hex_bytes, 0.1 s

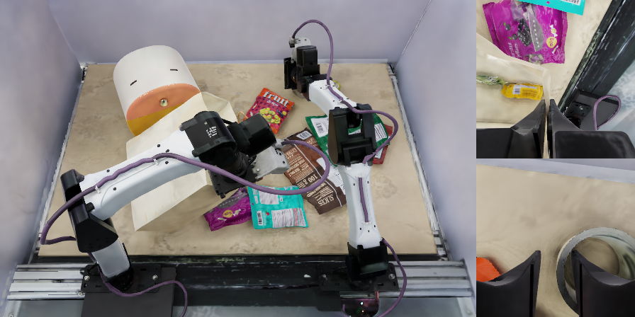R 184 930 830, -11 58 81, 99 0 14, 34. L -29 731 326, 18 97 13, 33 6 -94, 2. Camera 972, 0 87 48, 100 0 0

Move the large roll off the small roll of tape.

84A8017C77FF81280099A800800800800800800FFF
